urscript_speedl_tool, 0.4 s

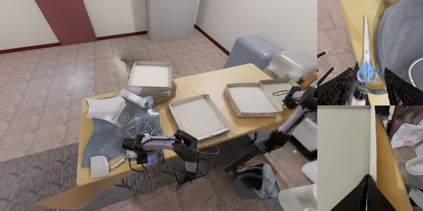R 1151 912 711, 67 74 10, 10 4 -99, 3. L -106 889 272, -3 100 0, -13 -1 99, 60. Camera 950, 0 78 62, 100 0 0

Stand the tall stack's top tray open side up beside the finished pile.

speedl(in_tool([0.002, -0.002, -0.001, 0.00, -0.02, 0.00]), a=5) # right
rq_move(255) # right
speedl(in_tool([-0.002, 0.000, -0.001, 0.01, 0.00, 0.00]), a=5) # left
rq_move(93) # left
